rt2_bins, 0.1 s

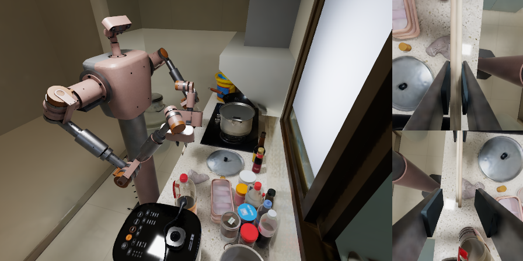R 388 -117 299, -7 44 -89, 99 16 0, 37. L 370 13 246, 5 -34 -94, -99 -14 0, 9. Camera 718 -812 907, -28 78 -56, 94 34 0

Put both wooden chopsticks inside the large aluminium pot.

0 129 121 134 128 128 128 137 128 128 128 128 128 128 255
